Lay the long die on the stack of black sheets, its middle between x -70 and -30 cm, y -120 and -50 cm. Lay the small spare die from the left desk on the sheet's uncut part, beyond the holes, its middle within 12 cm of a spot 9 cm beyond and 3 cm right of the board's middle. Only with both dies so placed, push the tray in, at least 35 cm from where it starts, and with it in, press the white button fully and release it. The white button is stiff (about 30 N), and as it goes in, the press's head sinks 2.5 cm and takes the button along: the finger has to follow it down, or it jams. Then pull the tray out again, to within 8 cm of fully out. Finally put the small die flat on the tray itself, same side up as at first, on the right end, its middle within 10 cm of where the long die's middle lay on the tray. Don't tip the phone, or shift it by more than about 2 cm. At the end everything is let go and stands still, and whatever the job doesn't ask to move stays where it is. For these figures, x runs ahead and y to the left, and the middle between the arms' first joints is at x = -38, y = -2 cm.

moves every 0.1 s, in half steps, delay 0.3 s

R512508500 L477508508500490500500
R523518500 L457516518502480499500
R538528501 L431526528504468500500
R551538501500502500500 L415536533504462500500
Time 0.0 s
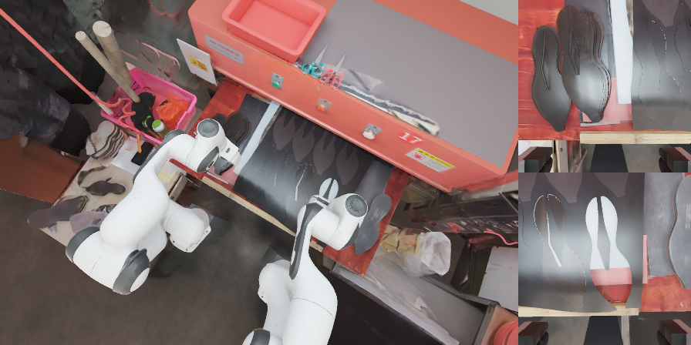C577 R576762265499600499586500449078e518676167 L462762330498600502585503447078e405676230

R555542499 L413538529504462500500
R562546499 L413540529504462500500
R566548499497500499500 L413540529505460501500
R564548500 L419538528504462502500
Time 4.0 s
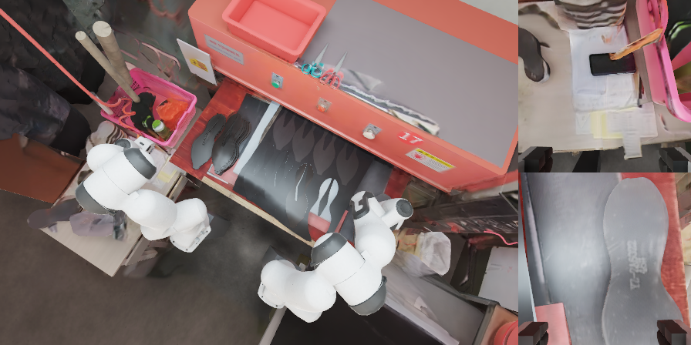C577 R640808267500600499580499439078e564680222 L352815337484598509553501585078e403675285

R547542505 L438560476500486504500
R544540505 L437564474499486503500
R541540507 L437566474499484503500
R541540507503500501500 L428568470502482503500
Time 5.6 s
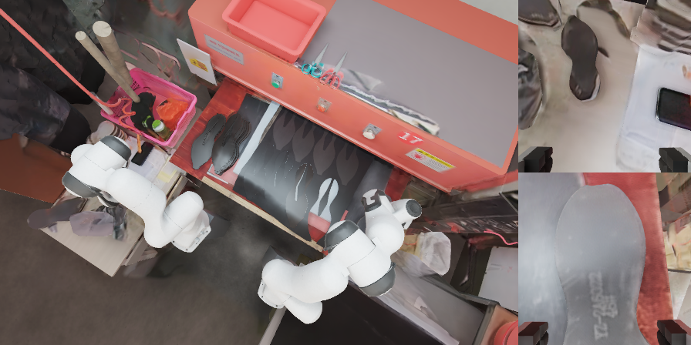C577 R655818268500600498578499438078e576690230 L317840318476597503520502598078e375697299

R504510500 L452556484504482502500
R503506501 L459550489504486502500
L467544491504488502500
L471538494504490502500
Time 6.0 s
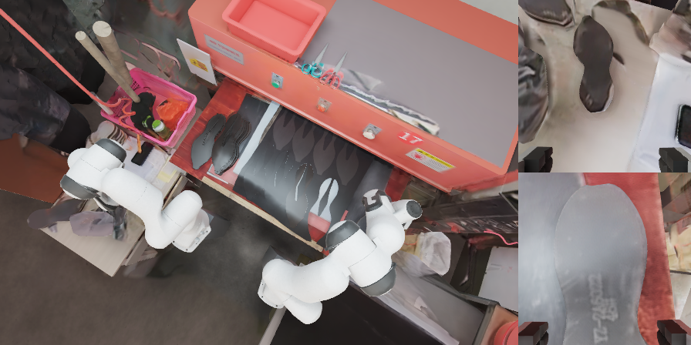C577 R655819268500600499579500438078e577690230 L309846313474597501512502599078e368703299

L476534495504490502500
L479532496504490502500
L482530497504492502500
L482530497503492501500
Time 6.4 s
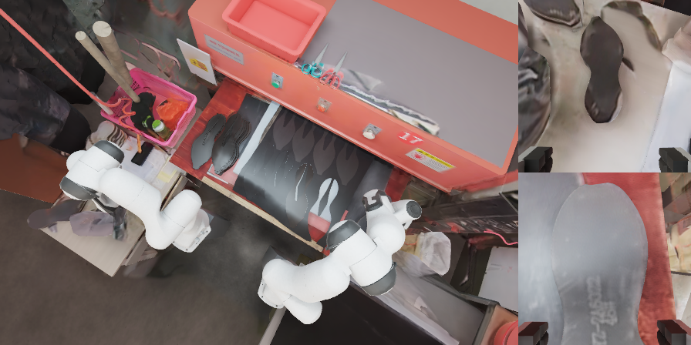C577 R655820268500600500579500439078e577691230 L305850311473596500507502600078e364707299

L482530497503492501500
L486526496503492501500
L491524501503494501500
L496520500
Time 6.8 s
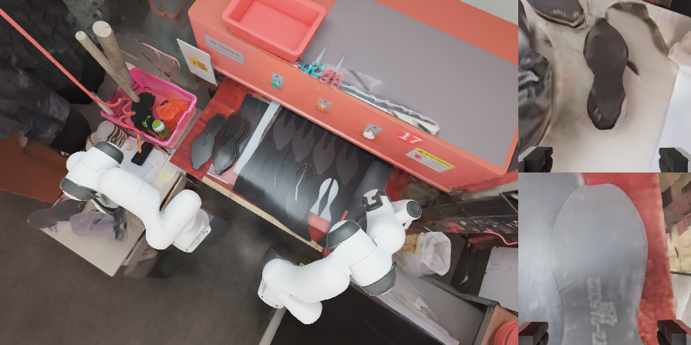C577 R655820268500600500579500439078e577691230 L302852310473596500505501600078e363709299

L497518502
L497518502
L497516502
L498516501
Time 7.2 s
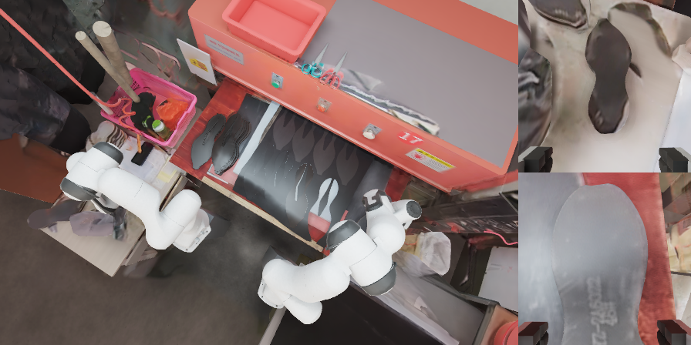C577 R655820268500600500579500439078e577691230 L301853310473596500503501600078e362711299

L498512501
L498506501
hold
hold
L500496500
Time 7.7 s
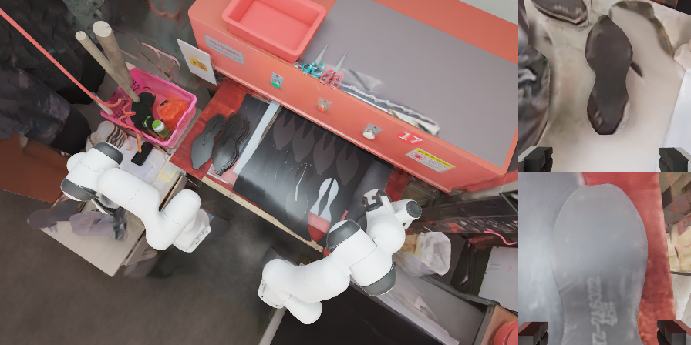C577 R655820268500600500579500439078e577691230 L301855310473596500502500600078e361712299

hold
hold
hold
hold
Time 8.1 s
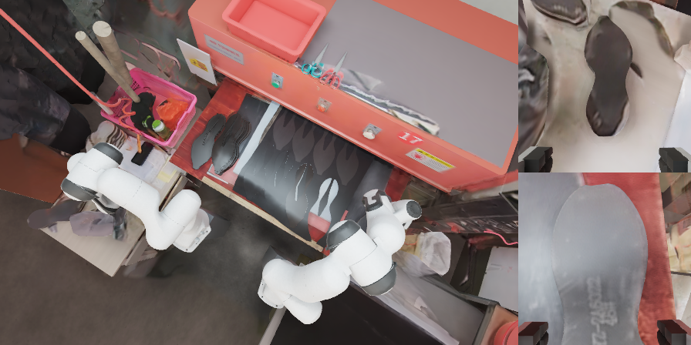C577 R655820268500600500579500439078e578691230 L300855310472596500502500600078e361713299

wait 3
R503502494516500500500 L503518501499500510500
R506506487531500501500 L502538503495500519500
R508514486541500499500 L505568504490498531500
R508520482546502496500 L507594508486498540500
R505518488536502495500 L502588511489500536500
R503518494534502492500 L491596512488504532500
R503520501534502487500 L480598509491504528500
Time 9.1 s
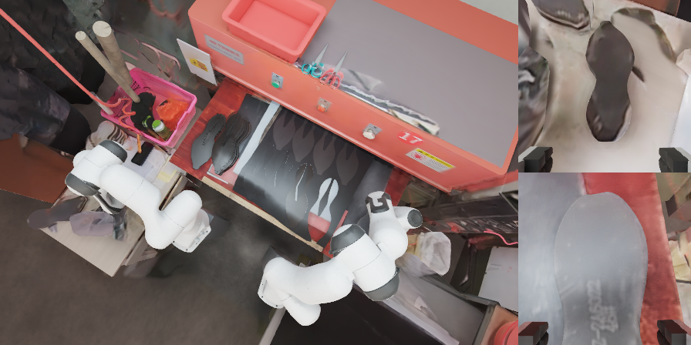C577 R656821267500598518578511438078e581691225 L301860310462593498499502600078e363721307

R501520506528500489500 L471578503494502522500
R502528503521500493500 L464562502496502516500
R506534506515500494500 L461550504497504511500
R504530511511500496500 L455536505498504508500
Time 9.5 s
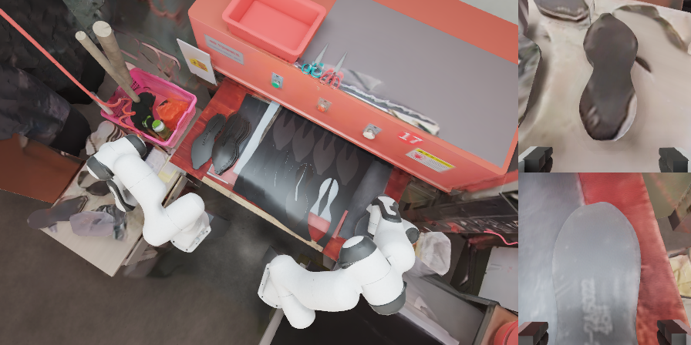C577 R656822265506594535577518439078e586691217 L303873311451587494498506600078e367737319

R500526516508500498500 L453528506499502505500
R496520521 L451524503
R493514525 L448522502
R492512523 L447520500
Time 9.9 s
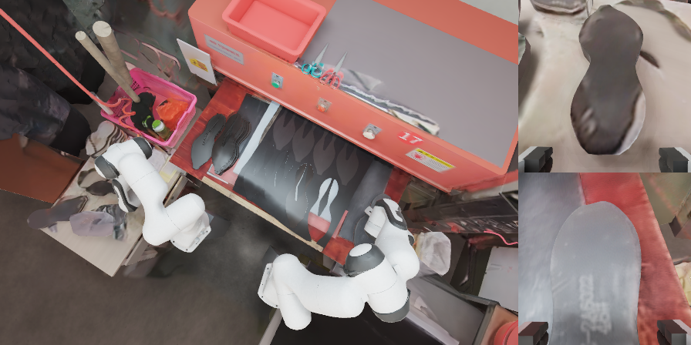C577 R655825265508592539577519440078e589693213 L299878311448585494499506600078e367746321

R493510520503496501500 L447518500
R495512515500496496500 L448518502
R495514515495496491500 L448516502
R493516516492496486500 L450516501496506500500
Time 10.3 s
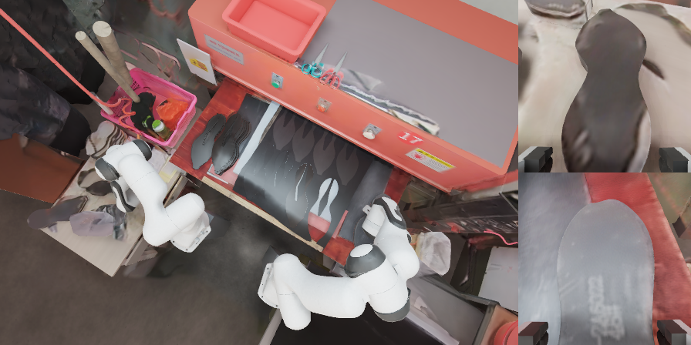C577 R654826267509591540577519440078e590693212 L294880311447585494498505600078e366749320

R493518516490496487500 L453514502496506500500
R494518517491496489500 L461514500495506499500
R496522516488496491500 L470514501495506499500
R499524514483496491500 L478512499495506499500
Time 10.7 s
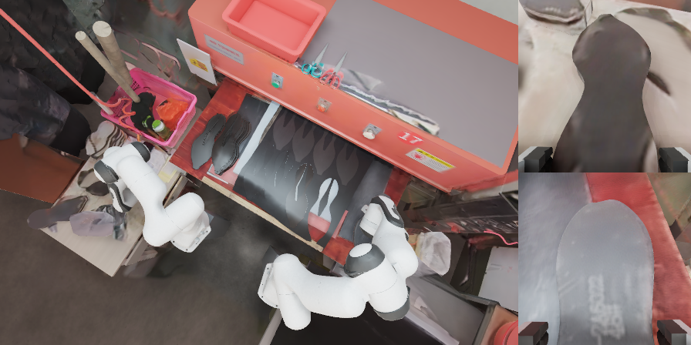C577 R653826267514592536579512440078e589693214 L288881311447584495497505600078e364751318

R502528511474496499500 L483510498495506499500
R503528512467498507500 L486510499495506499500
R503528512463500519500 L486510499495506499500
R503528512462502526500 L486510499495506499500
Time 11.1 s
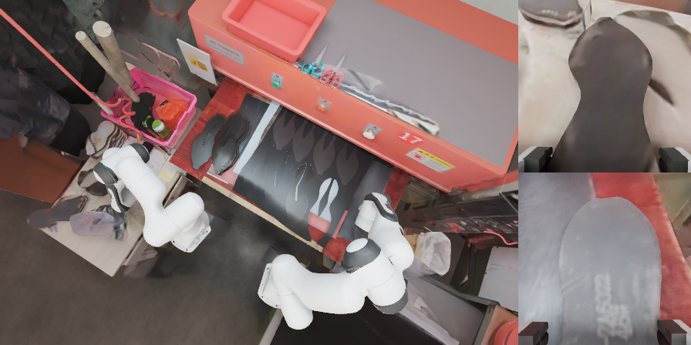C577 R652827268517593531581505441078e587694219 L286881312446584495497504600078e363752317

R503528512461502529500 L487508498495504499500
R504532511460502530500 L490508499
R509532508470502520500 L496506500
R513532506479502512500 L498504501
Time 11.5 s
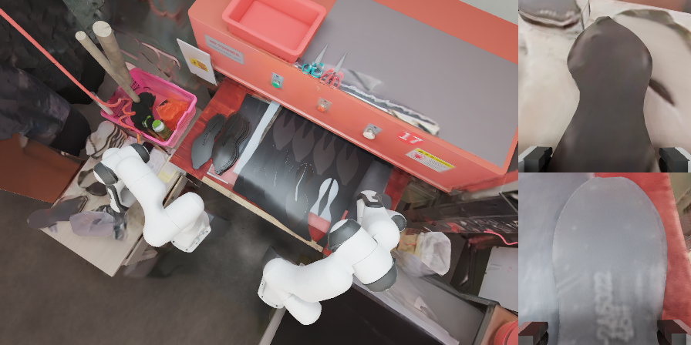C577 R652827268509599513581500442078e578694233 L285882311447585495499506600079e363753317

R512530505487502505500
R510530506490500506500
R510530506490500503500 L503502501
R510530506490500503500 L503502501
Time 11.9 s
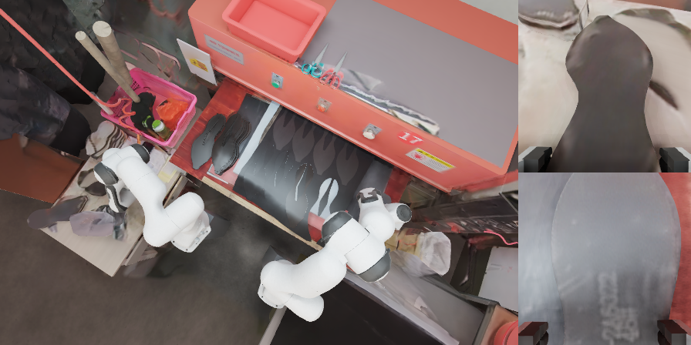C577 R652828268502600504581501441078e575695238 L284882311447585494499506600079e363753316

R510530506492500502500 L503502501
R507528505492500502500 L503502501
R505528504493500504500
R505528504495500503500 L503502501
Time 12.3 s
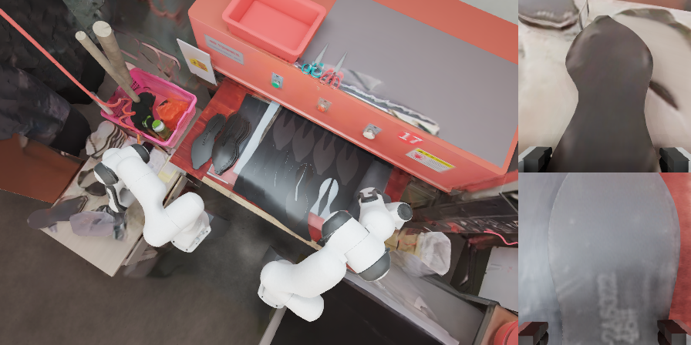C577 R652828269501600503581501441078e576695238 L284882311447585494499507600079e363753316

R505528504495500503500
R505528504494500501500
R505528504494500501500 L503502501
R505528504494500501500
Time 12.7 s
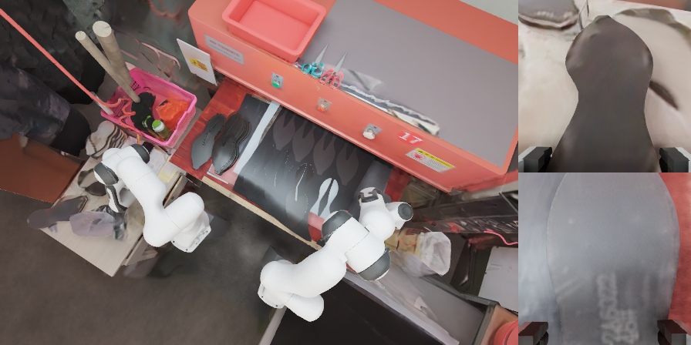C577 R652828269501600502581501441078e576695238 L284882311447585494499507600079e363753316

R505528504494500501500
R505528504494500501500
R505528504494500501500
R502508503494500501500
R501488502494500501500
R508472498502502503500
R517456493511504503500
R523452487518506503500
R526454485525506504500
R516466491522502506500
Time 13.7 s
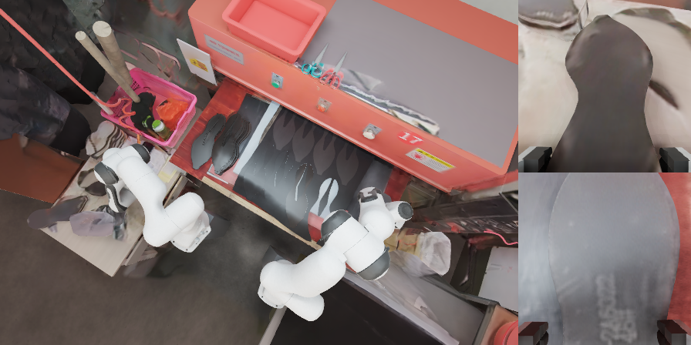C577 R653827268501600502581500441078e576695237 L284882311447585494500507600079e363753317

R504478495515498505500
R497486502509498504500
R492490509506496503500
R492492509506496503500
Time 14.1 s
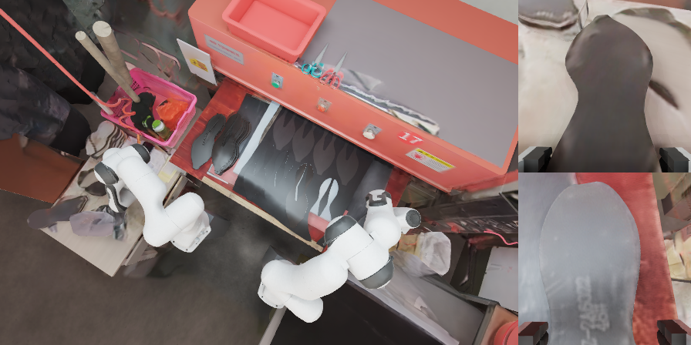C577 R657822266501600510578505438078e577693234 L284882311447585494500507600079e363753317

R492492507506496503500
R495492503506498503500
R497492499
R498494497
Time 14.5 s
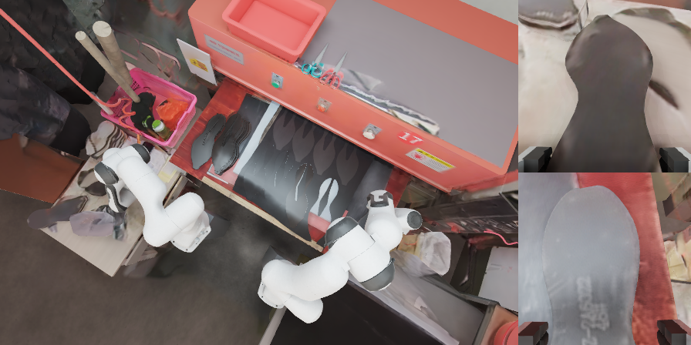C577 R657822267500599512579507439078e577692232 L284882311447585494500507600079e363753317

R498498497
hold
R496502500
R498502501
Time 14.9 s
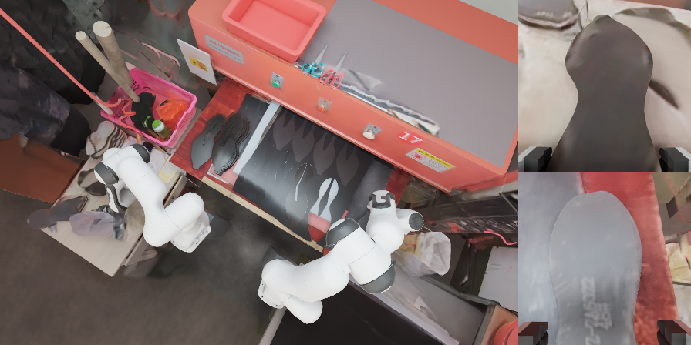C577 R657821267499599514579509439078e577692231 L284882311447584494500507600079e363753317

hold
hold
hold
R503510501514502497500
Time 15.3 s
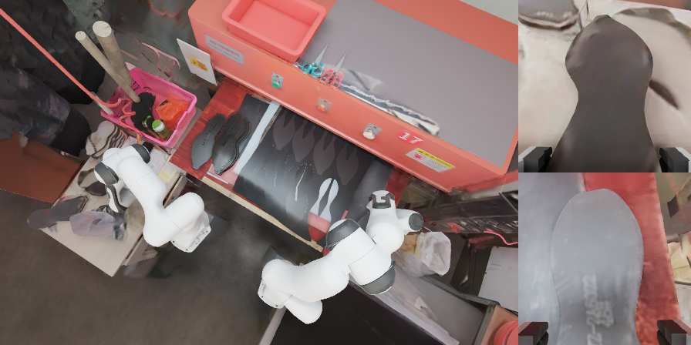C577 R656821267499599514579509440078e577691230 L284882311447584494500507600079e363753317

R504520500529502495500
R507526496541504491500
R511528487543506487500
R512532484532506488500
R511534487522504490500
R509534495509502492500
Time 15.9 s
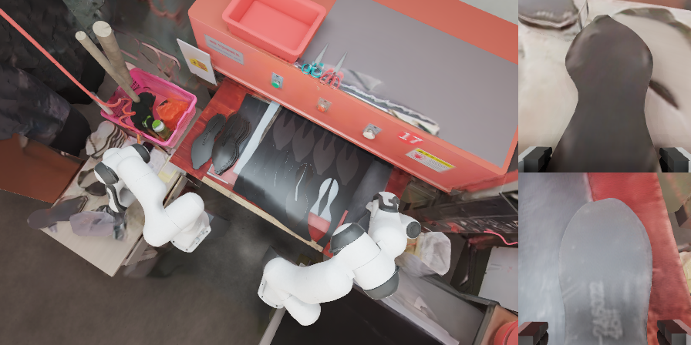C577 R656823268501595530578518440078e580692227 L284882311447584494500507600079e363753317

R503530505501500495500
R502526511
R498522513
R496520514
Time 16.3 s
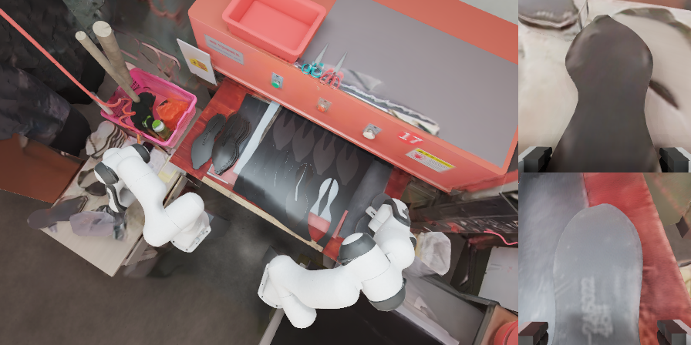C577 R656825265505590542578523442078e585692220 L284882311447584494500507600079e363753317

R494520510
R493520508
R496520505
R497520502
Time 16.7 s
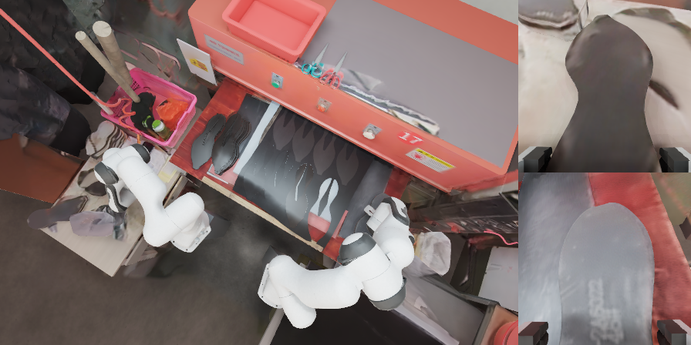C577 R654825268505590543578523442078e586693220 L284882311447584494500507600079e363753317

R497520502
R497520502
R497520502
R497520502
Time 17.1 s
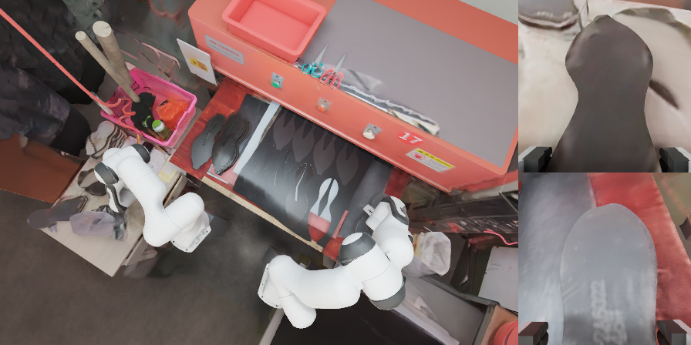C577 R654825268506590543578523442078e586693221 L284882311447584494500507600079e363753317

R497518502
R498516501
R499510503
R502506503
R505500504
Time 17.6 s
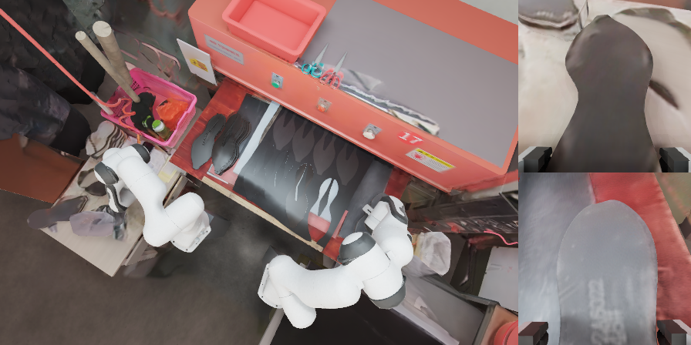C577 R654827268506591542578521441078e586693221 L284882311447584494500507600079e363753317

R505498504
R506498503
R505498501
R505496501
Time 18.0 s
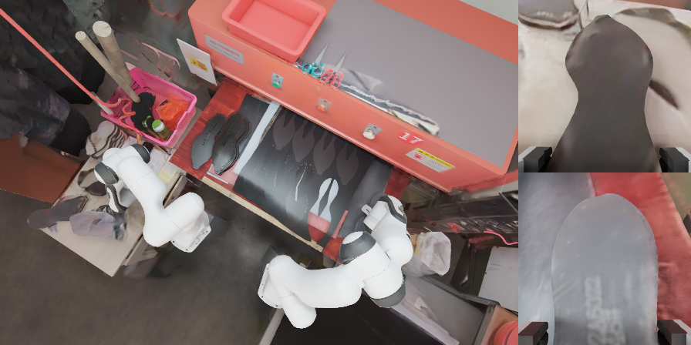C577 R653828268506591541578521441078e586694222 L284882311447584494499507600079e363753317

R504496500
R504496500
R503498498
R502498496
R502500496
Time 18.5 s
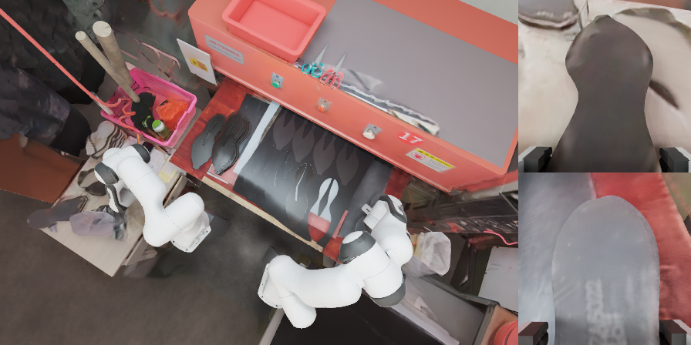C577 R653828269506591541578521442078e587694222 L284882311447584494499507600079e363753317

R502500496
hold
hold
hold
hold
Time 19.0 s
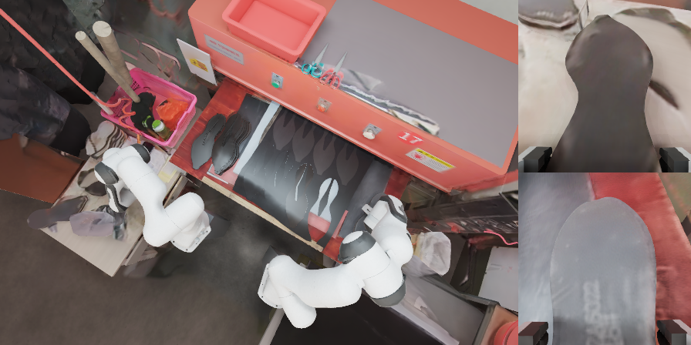C577 R654828268507591541578521441078e587694222 L284882311447584494499507600079e363753317

R497502502498496497500
R495504503495496491500
R495506503489494485500
R492508502485494478500
R490512503481494479500
R488514503475494480500
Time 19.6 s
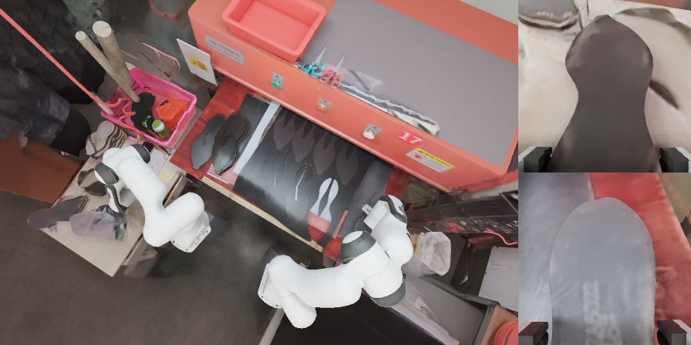C577 R654828268508591540579519442078e586694223 L284882311447584494499507600079e363753317

R488516500467494491500
R486522496460494502500
R485528495457496513500
R486532492455500521500
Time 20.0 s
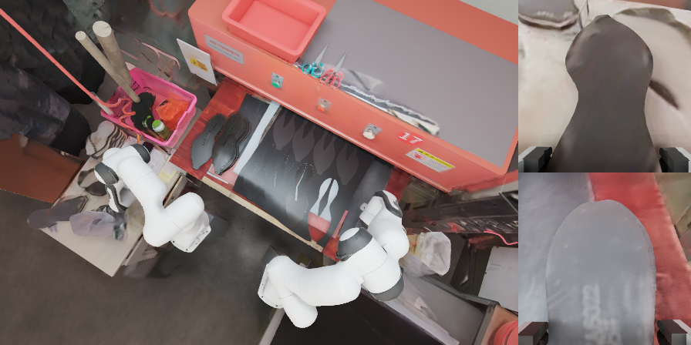C577 R655828270516593532582506443078e584695228 L284882311447584494499507600079e363753317

R486534492457502525500
R493530492458502527500
R499524494469502518500
R501518495481502511500
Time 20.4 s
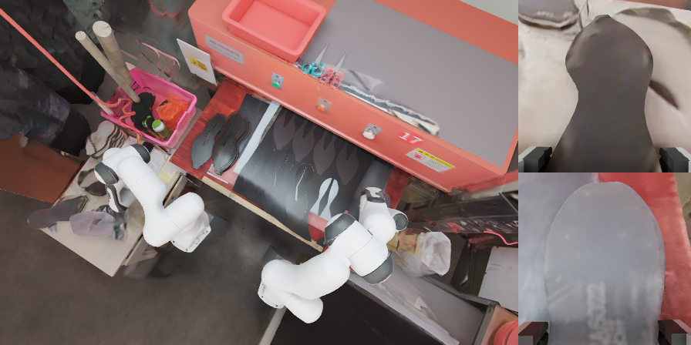C577 R654829270508599513583501444078e577696238 L284882311447584494499507600079e363753317

R501512495489502504500
R500508493493502504500
R499506494495502503500
R499504494495502503500
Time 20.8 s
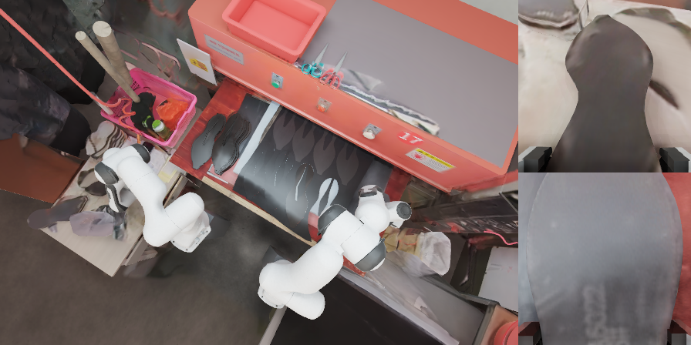C577 R653831270501600502583500444078e574699244 L284882311447584494499507600079e363753317

R498502497
hold
hold
hold
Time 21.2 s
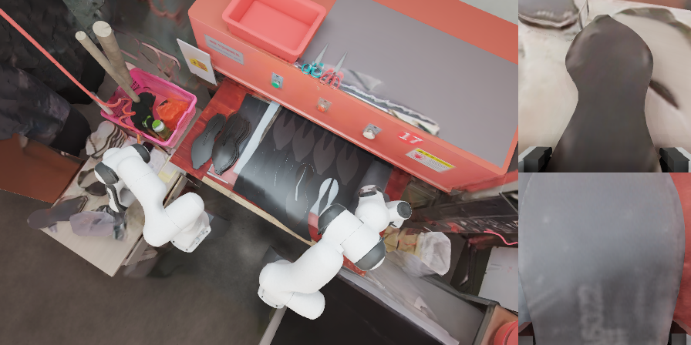C577 R653832269500600500583500444078e574700244 L284882311447584494499507600079e363754317

hold
R500500500500500500460 L502500499500500500460
R500500500500500500460 L502500499500500500460
R502500499500500500460 L502500499500500500460
